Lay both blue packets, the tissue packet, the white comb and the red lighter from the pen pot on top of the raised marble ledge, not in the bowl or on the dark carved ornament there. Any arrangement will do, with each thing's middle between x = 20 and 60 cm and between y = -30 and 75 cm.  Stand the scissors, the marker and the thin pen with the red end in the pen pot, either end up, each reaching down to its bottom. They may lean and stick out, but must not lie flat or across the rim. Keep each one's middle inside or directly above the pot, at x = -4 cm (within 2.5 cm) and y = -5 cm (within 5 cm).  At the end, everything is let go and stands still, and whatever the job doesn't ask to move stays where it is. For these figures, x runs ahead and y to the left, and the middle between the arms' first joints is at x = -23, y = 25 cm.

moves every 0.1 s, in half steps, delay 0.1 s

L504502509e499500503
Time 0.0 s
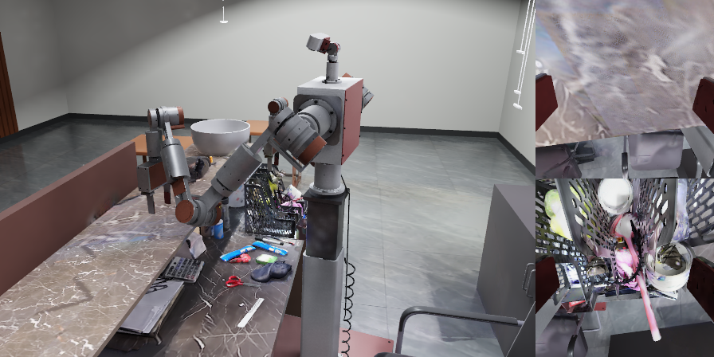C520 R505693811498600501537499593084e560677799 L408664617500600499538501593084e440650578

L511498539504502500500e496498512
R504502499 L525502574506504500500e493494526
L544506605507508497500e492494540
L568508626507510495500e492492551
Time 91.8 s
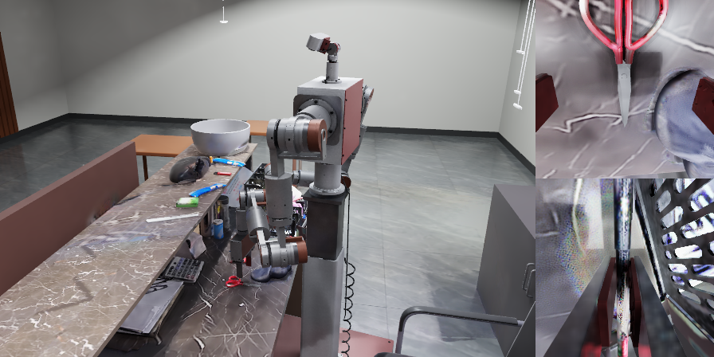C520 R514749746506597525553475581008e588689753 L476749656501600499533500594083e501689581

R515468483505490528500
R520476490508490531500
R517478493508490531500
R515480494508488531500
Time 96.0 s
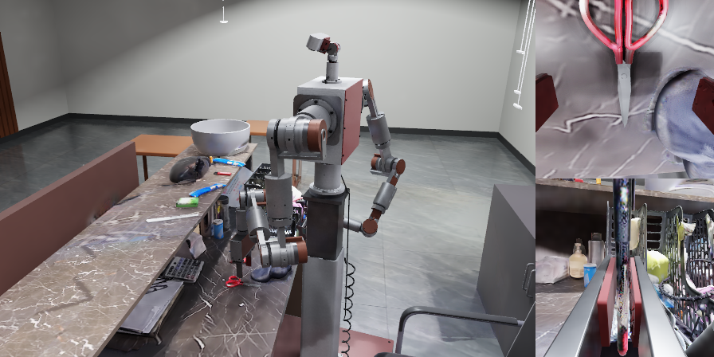C520 R541725756408479532534497594008e646676765 L476749656501600499533500594083e501689581

R497516499
R497524497
R495528498
R493526499
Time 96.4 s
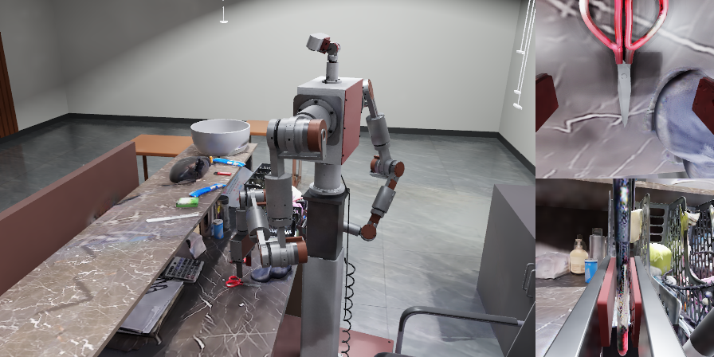C520 R541731756408479532534496594008e642678760 L476749656501600499533500594083e501689581

R493526499
R495528498
R495528498e472512473
R493526499e471512471
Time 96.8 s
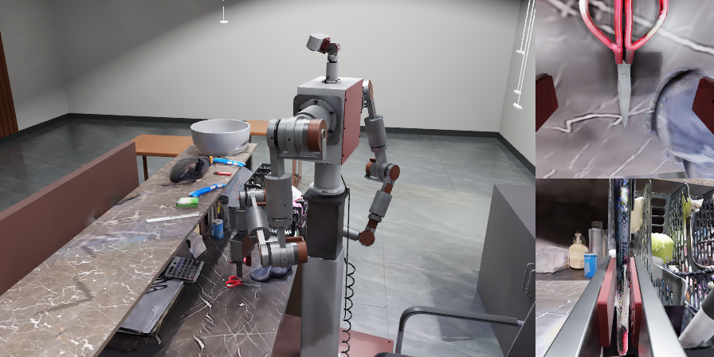C520 R540737755408480532533497594008e637680756 L476749656501600499533500594083e501689581

R496516500
R495516498
R497524497
R497514497
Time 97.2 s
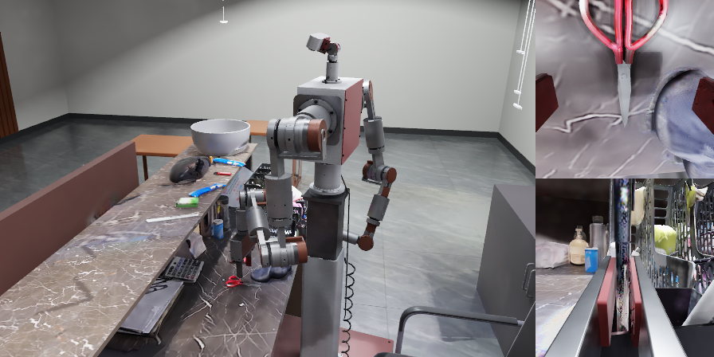C520 R539741755408479533534496594008e633682753 L476749656501600499533500594083e501689581

R497502499501500502514
R498500501500500500514
R498500501500500500507
hold
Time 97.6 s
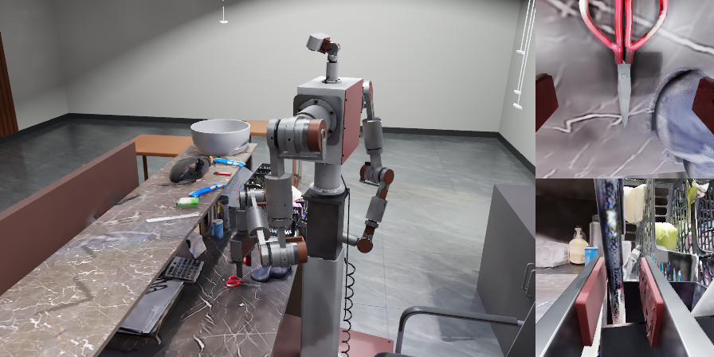C520 R538741755408479533534497594021e630683752 L476749656501600499533500594083e501689581

hold
hold
R519488493
R535476486
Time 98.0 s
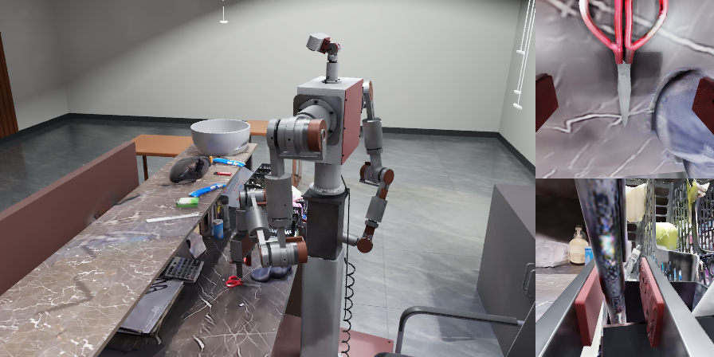C520 R539740755408479533534497594021e633681752 L476749656501600499533500594083e501689581

R555464482
R566456478
R560452472497500493500
R545450467494502485500
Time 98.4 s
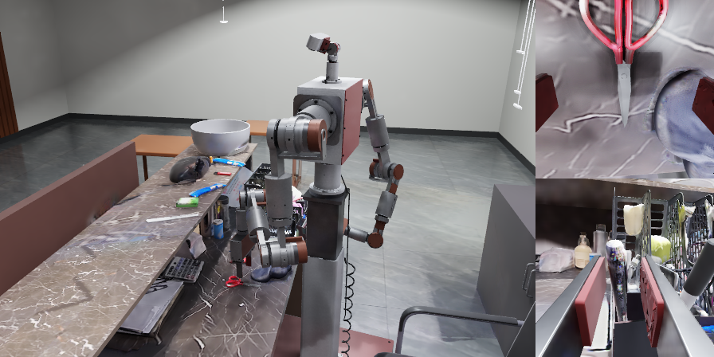C520 R551731749408480533534497594021e645675753 L476749656501600499533500594083e501689581

R515460468488504477500
R486472471484504472500
R477478475484506472507
R480478476485506474507
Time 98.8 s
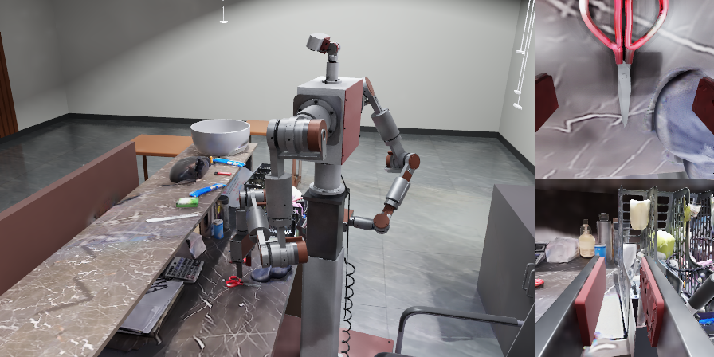C520 R550723742407504537537499593027e661663752 L476749656501600499533500594083e501689581

R484484481488504481500
R488488486492502486500
R494494491496502491500
hold
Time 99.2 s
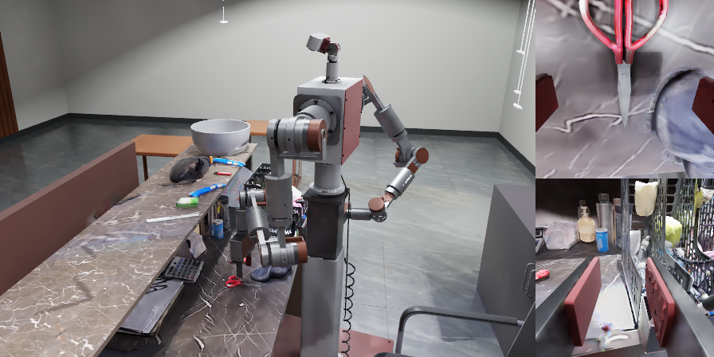C520 R547721739408513538538500592028e665658748 L476749656501600499533500594083e501689581

hold
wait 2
L501512497500500500493
L500524500500498500493
L500528500500496500485
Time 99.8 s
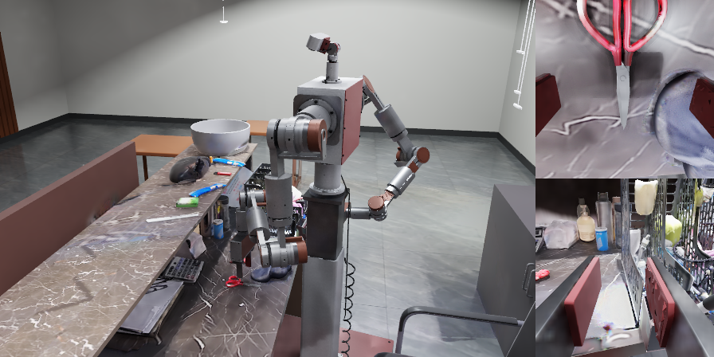C520 R547721739409514538538500592028e666657748 L476752656500600500533500594074e503689581

L500528500500496500485e533506506
L499528498500498500485e537506507
L504528500502498499485
L502528499500496500485
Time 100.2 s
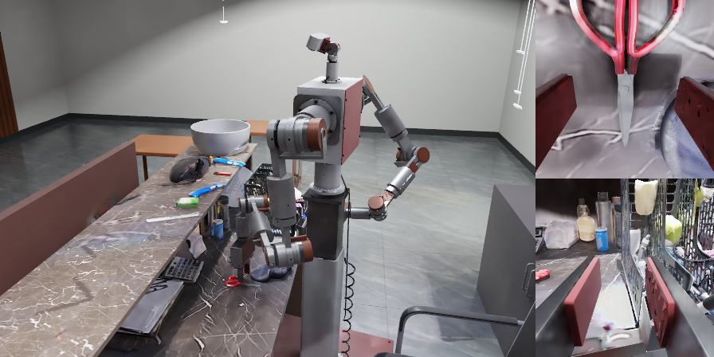C520 R547721739409514538538500592028e666657748 L476757656500600500531500595055e506690581

L500520500500496500485
L500520500500498500485
L500526500500500500487
L500526500500500500493e516502507
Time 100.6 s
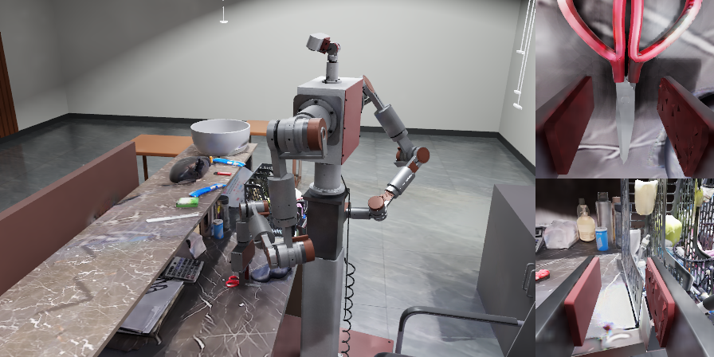C520 R547721739409514538538500592028e666657748 L476762656500600500530500595034e507690581

L500512500500500500485e516502507
L503502501500500500485
L500500500500500500485
L500500500500500500487
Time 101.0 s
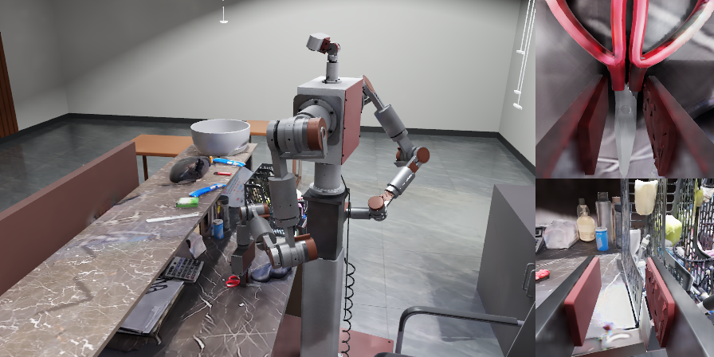C520 R547721739409514538538500592028e666657748 L476764656500600500530500595018e509690581

L500500500500500500489
L500500500500500500493
L500500500500500500493
L500476500500500500493
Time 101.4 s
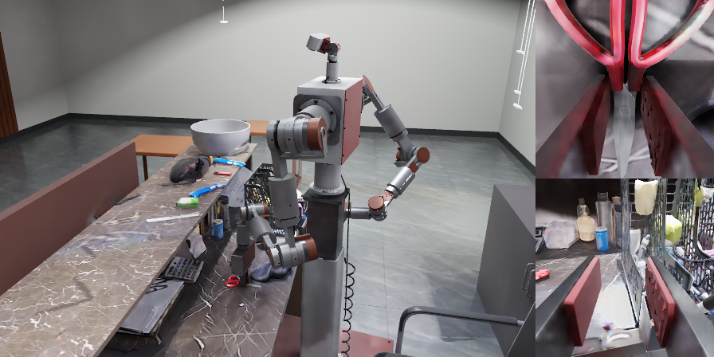C520 R547721739409514538538500592028e666657748 L476763655500600499530500596018e509690581

L500450500
L500442500
L500442500
L498466501500546500490
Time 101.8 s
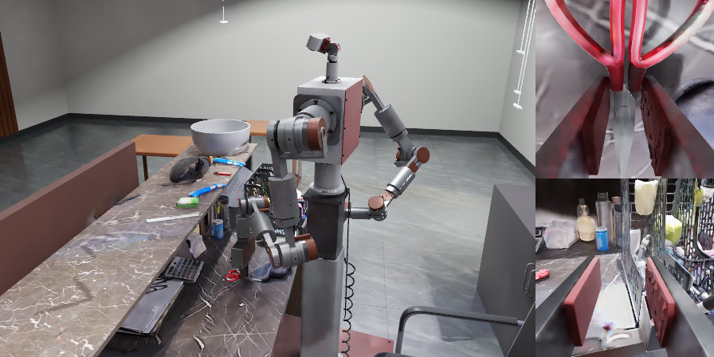C520 R547721739409514538538500592028e666657748 L477752656501600499537500593018e505689580

L498490501500592500490
L497500497500604500490e436488476
L497500497500604500490e451488485
L504484520506570498490
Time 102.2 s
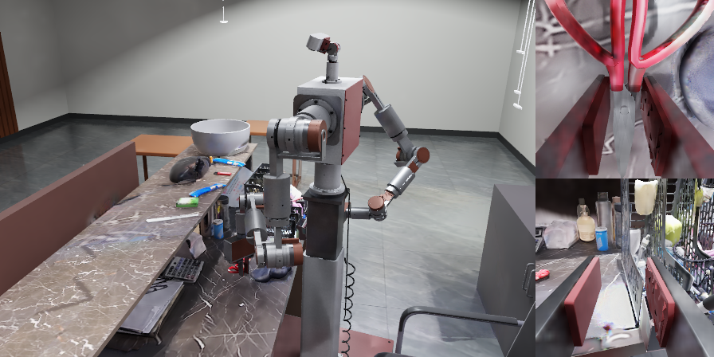C520 R547721739409514538538500592028e666657748 L477751656502600500589499545018e496688579

L507468540512538493490
L511462549515532490490e504502526
L511462549515532490490e513504533
L514462550514528488490
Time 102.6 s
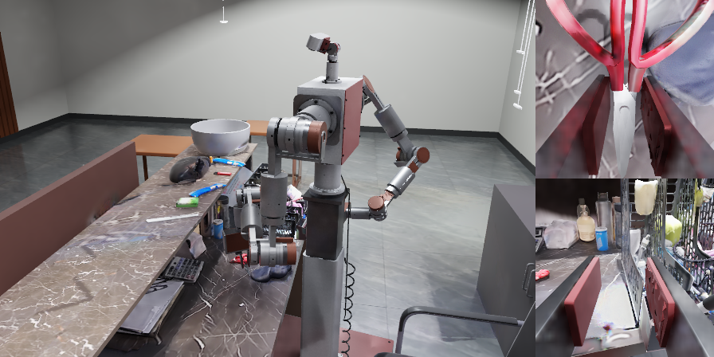C520 R547721739409514538538500592028e666657748 L479744666510599509597488520018e491687582

L514462546513530488490
L511460549515532490490
L511462549515530490490e496496538
L510462548513530490490e503498544
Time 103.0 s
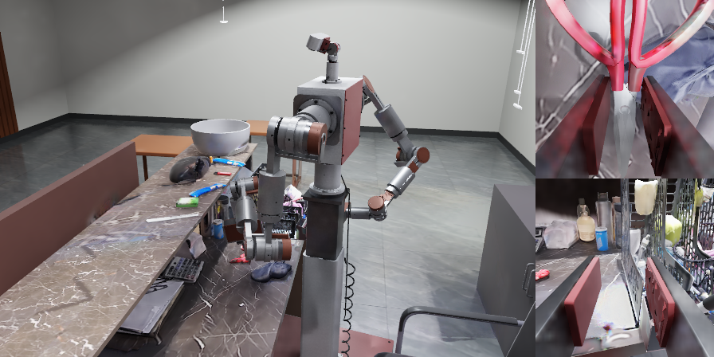C520 R547721739409514538538500592028e666657748 L482735676521596516598480495018e488685589

L514460550515530490490
L512464545519526499490
L508466542522522506490
L510468541523522510490
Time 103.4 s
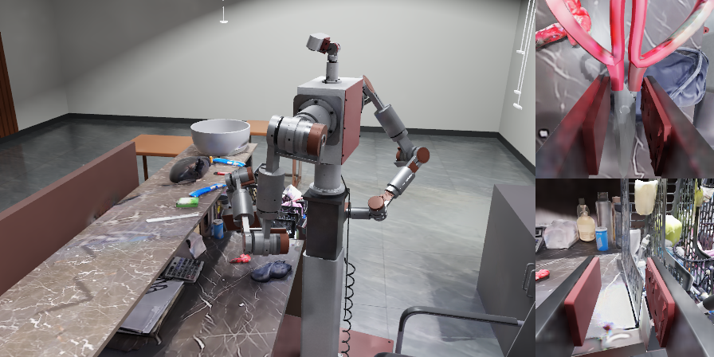C520 R547721739409514538538500592028e666657748 L484729685525594524595481476018e487685593

L509468539523522510490e520506507
L509468539523522510490e527508509
L512470540523520510490
L510470541523520510490
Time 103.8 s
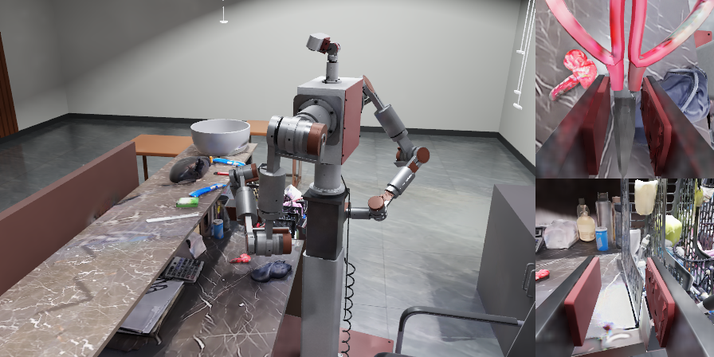C520 R547721739409514538538500592028e666657748 L486722693523590536591494458018e489685594

L510468541523522510490
L509468539523522510490e516504507
L509468539523520510490e523506510
L512468540525520507490
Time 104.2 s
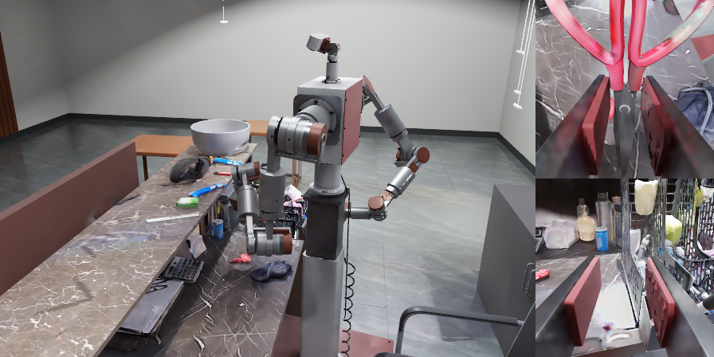C520 R547721739409514538538500592028e666657748 L488715703524584549581511442018e490685594

L512468540523522508490
L507482523513512506490
L500494506e512504504
Le513504506
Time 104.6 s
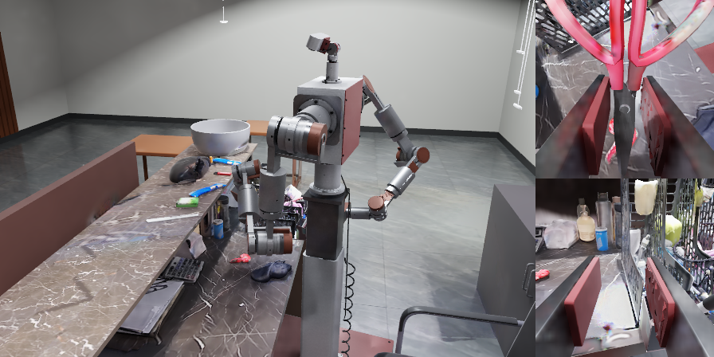C520 R547721739409514538538500592028e666657748 L489712707525580554576519437018e490686595

hold
hold
hold
R487502501497500493500
R476502499496502484500
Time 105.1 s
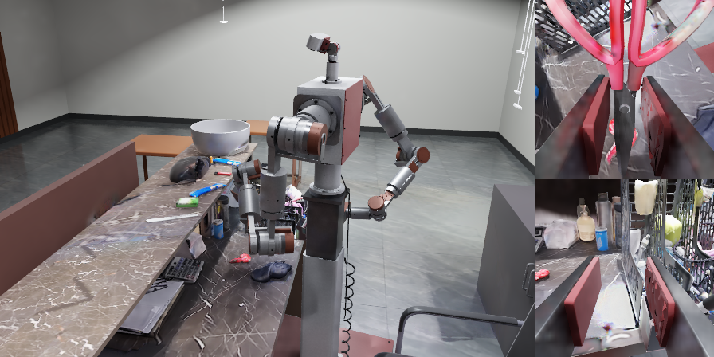C520 R546722739409516538538499592028e666656746 L489712707525580554576519438018e491686595

R474502500495504483500
R476504499495504483500
R476504499495504483500
R473502498493504483500
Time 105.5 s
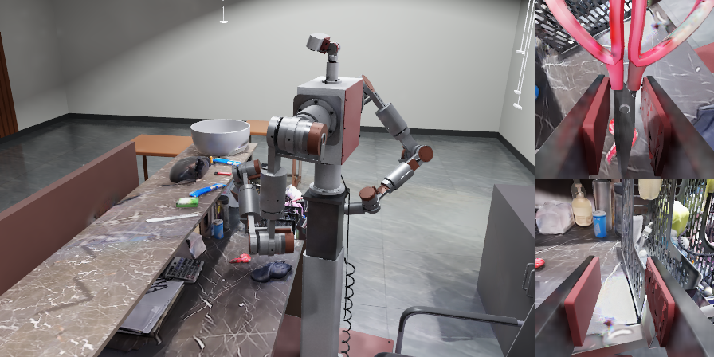C520 R541722739413529539540496592028e666652737 L489712707525580554576519438018e491686595

R473502498493504481500
R473502498495504483500
R475502497495504483500e482472428
R474502500493504481500
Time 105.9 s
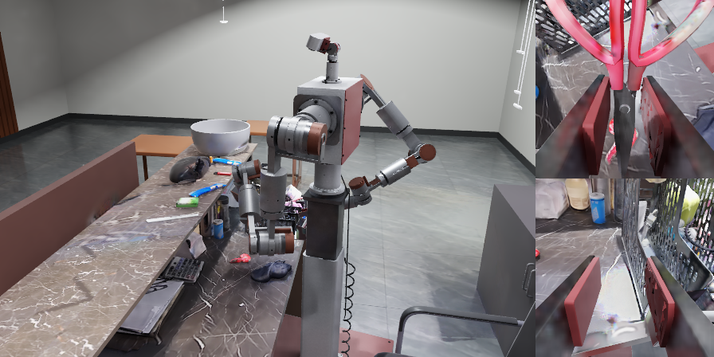C520 R535723739419542540541493591028e663645722 L489712707525580554576519438018e491686595

R473502498493504481500
R475502497493504483500
R476502499493506483500e433446391
R474502500493506483500e410436383
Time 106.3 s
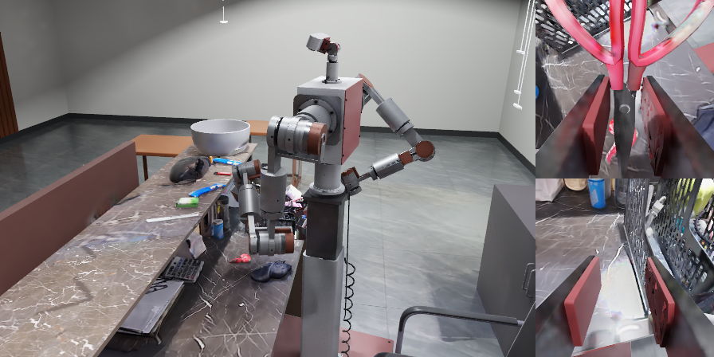C520 R529723738426554540541490591028e654637703 L489712707525580554576519438018e491686595

R473502498491506484500
R476502499491508484500
R471504497491506482500e511576554
R469502497491506484500e500582554
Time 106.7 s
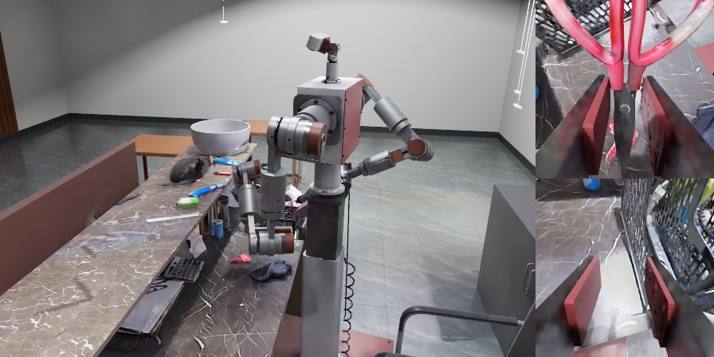C520 R525724739436565540544489589028e644636695 L489712707525580554576519438018e491686595

R470500499497502482500
R471500499495502483500
R473490491482498488500e479566543
R473478487468492491500e490588577
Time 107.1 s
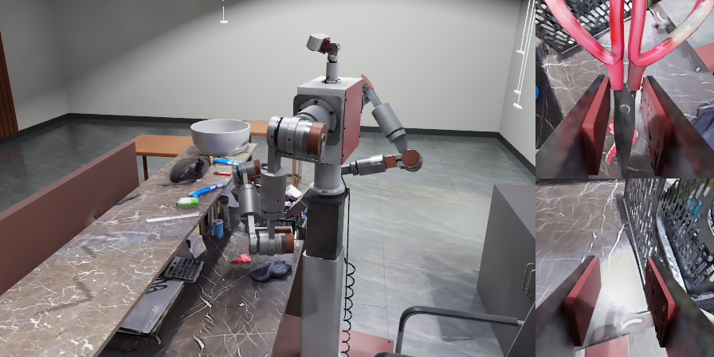C520 R519724738445575536543489590028e640649702 L489712707525580554576519438018e491686595

R476474488466488490500
R476474488466490490500
R475474486466490490500e445576561
R475472486467490492500e433580570
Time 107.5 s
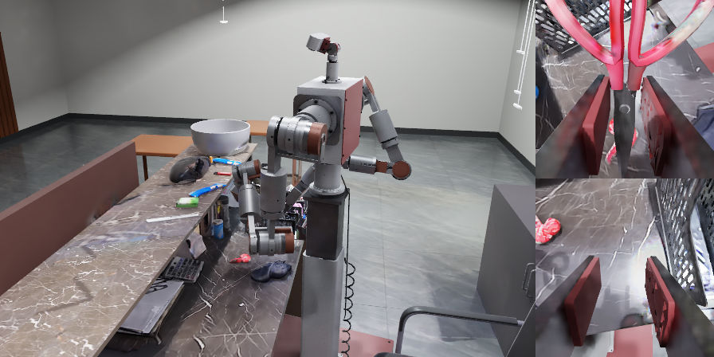C520 R514719733449586509535510593028e632662710 L489712707525580554576519438018e491686595

R475472491467490492500
R473476487466490490500
R483484485476498494500
R491492499e473482465
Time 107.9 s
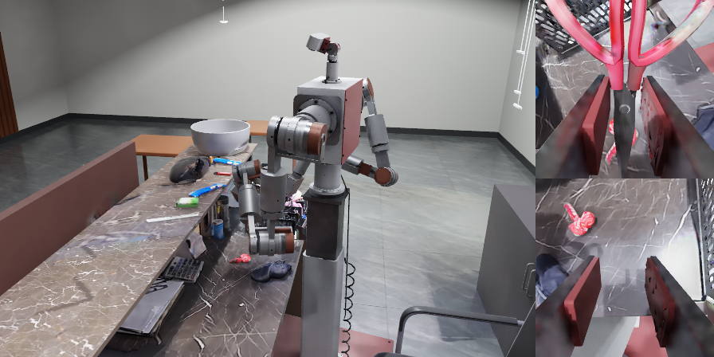C520 R510714732454588489530527591028e618667708 L489712707525580554576519438018e491686595

R500500500e488476466
hold
hold
hold
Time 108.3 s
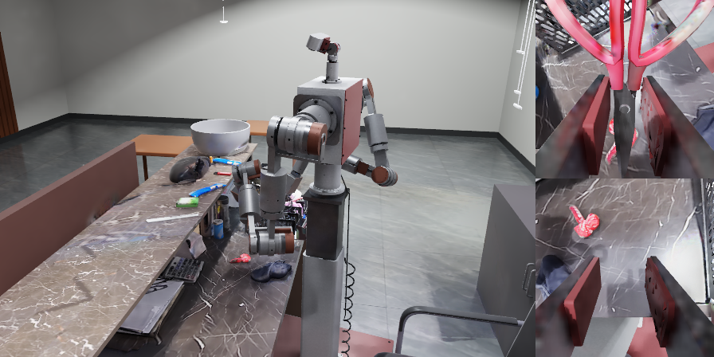C520 R510714731454588488530528591028e615665705 L489712707525580554576519438018e491686595

hold
hold
R491488495485496495507
R484478487470492490507
R473470487466490490500e406560566
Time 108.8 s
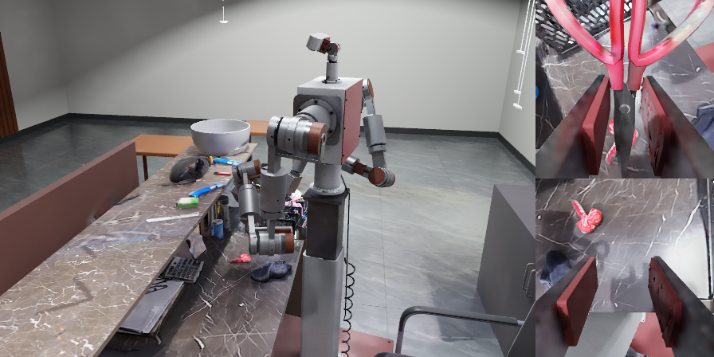C520 R508711730460588474528539588035e605670710 L489712707525580554576519438018e491686595

R473470487468488489500e411560579
R475470493468488491500
R476470488467490492500
R476470488466490490500e427528566
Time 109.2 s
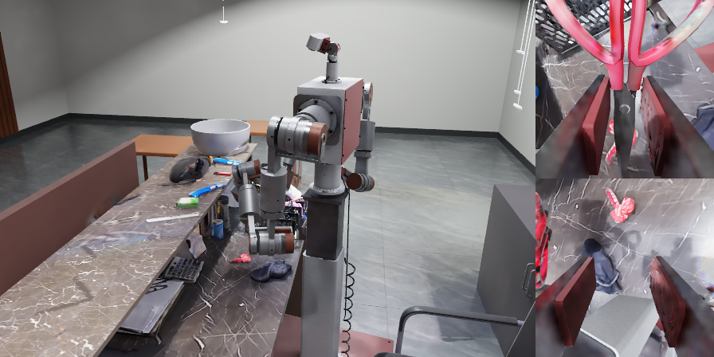C520 R504707727468583453525555580035e589678720 L489712707525580554576519438018e491686595

R476470488466490490500e435528575
R477472492468488491500
R478470487466488490500
R478470487466490490500e447508551
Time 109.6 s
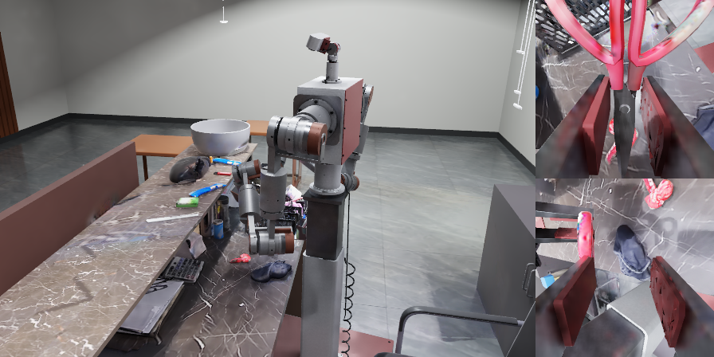C520 R499700724480567429525574563035e574681732 L489712707525580554576519438018e491686595

R476470488466490490500e458510558
R488484496483492494500
R496494500
hold
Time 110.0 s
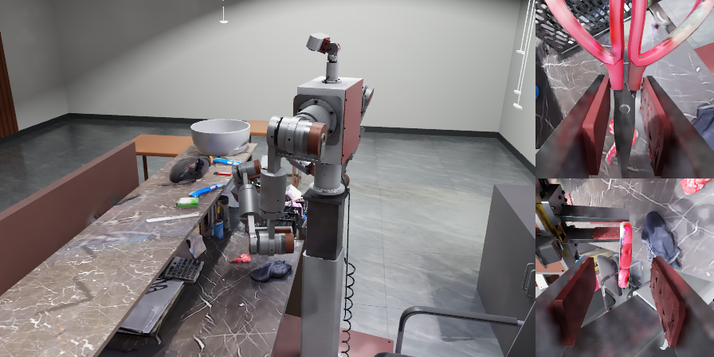C520 R497697722486560421525579555035e568681737 L489712707525580554576519438018e491686595

hold
R499506492
R498512484
R499512481e525512514
R500512483e529516523
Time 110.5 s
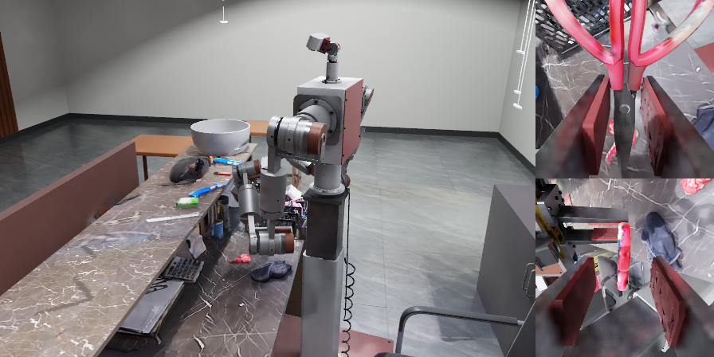C520 R496698720486559421525580555035e570682738 L489712707525580554576519438018e491686595

R500512489
R499510487
R500508489e520510518
R501506491500500500495e521512526
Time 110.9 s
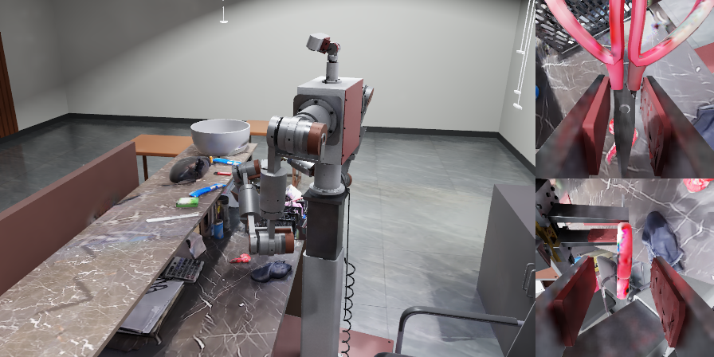C520 R496700717486559421525580555034e573684741 L489712707525580554576519438018e491686595

R500508494501500502495
R500508494
R501506491
R499506492e513508523
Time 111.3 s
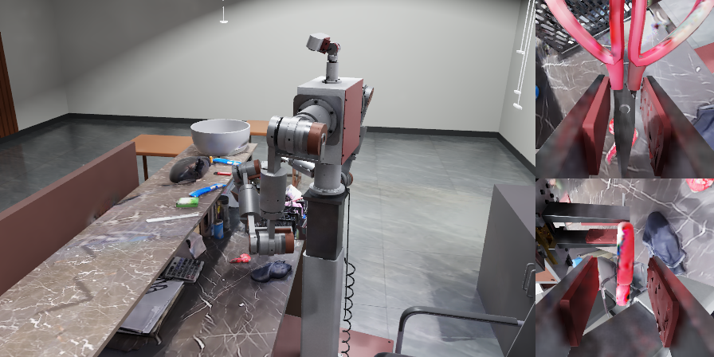C520 R496701715485559421525580555031e576685743 L489712707525580554576519438018e491686595

R500504494e514510529
R501506497
R500504496
R500504496
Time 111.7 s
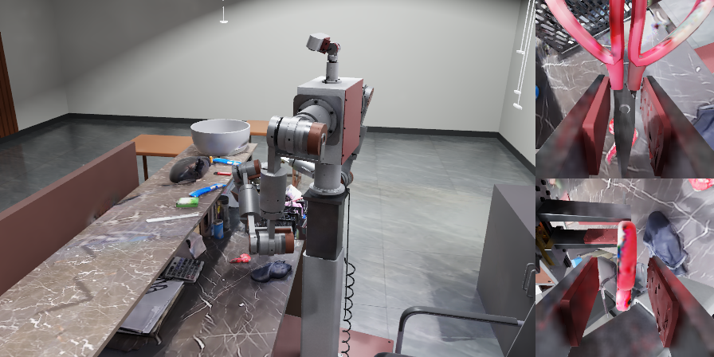C520 R496702715485559421525580555031e577686746 L489712707525580554576519438018e491686595

R499504496e507506519
R499504496e510506524
R499504498
R500502496
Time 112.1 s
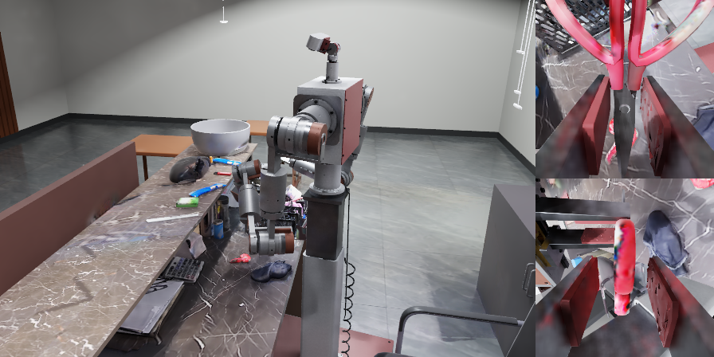C520 R496703714485559421525580555031e579687748 L489712707525580554576519438018e491686595

R500504496
R499504496
R499502496e507504517
R500502496e508506520
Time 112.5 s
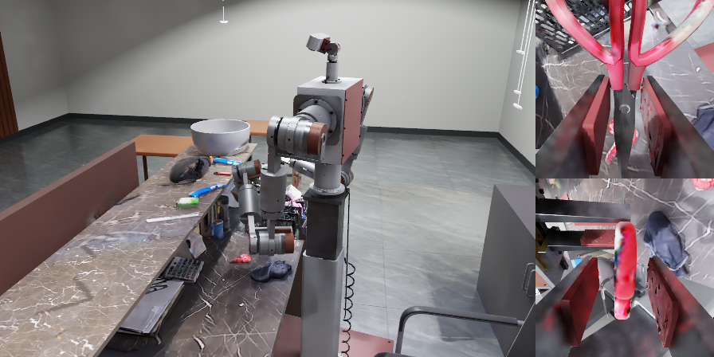C520 R496703712485559421525580555031e579687748 L489712707525580554576519438018e491686595

R501504497
R499504496
hold
R500500500500500500494
